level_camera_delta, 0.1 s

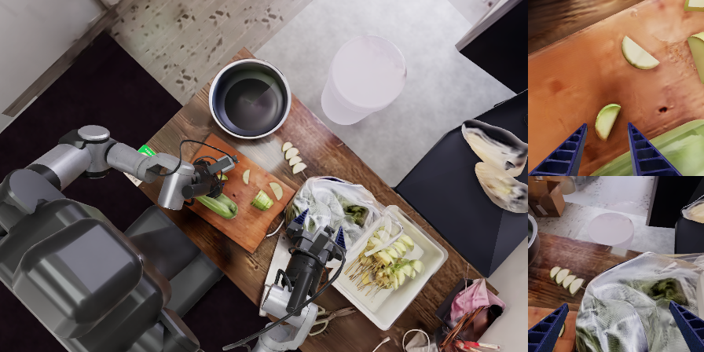R 165 1093 -57, 38 57 73, 88 1 -47, 103. L -149 1270 72, 33 94 13, 49 -6 -87, 44. Camera 1325, 0 100 6, 100 0 0

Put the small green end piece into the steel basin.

L500506501500502500499
